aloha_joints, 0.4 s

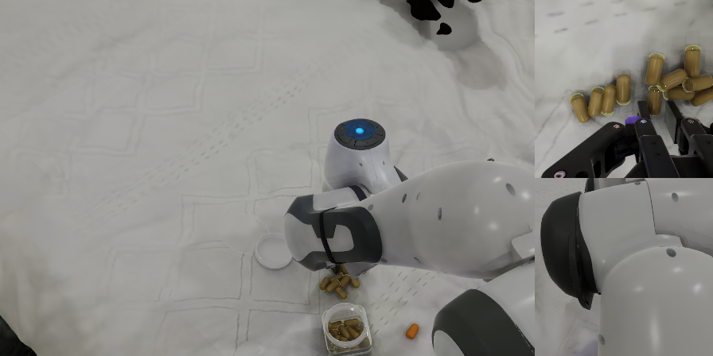R joints -13 57 -6 -88 7 144 -16, 654 -213 20, -1 -2 -100, 10 99 -2, 20. Camera 268 243 1011, 49 -37 -79, -61 -80 0
[-0.225, 0.992, -0.101, -1.535, 0.116, 2.513, -0.283, 0.23]

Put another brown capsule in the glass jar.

[-0.229, 0.985, -0.097, -1.539, 0.122, 2.511, -0.287, 0.23]
